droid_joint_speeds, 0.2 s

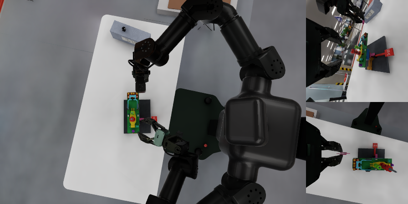R joints -111 -41 121 -102 -35 34 56, 471 -157 166, -3 14 -99, 97 26 0, 12. L joints -106 44 -151 -144 -95 54 -76, 427 96 237, 87 -18 -46, 4 95 -30, 64. Camera 368 57 1193, 2 -11 -99, -98 -22 1

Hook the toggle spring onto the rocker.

[0.11, 0.40, -0.18, 0.18, -0.19, 0.29, -0.10, 1.00, 0.00, 0.00, 0.00, 0.00, 0.00, 0.00, 0.00, 0.32]
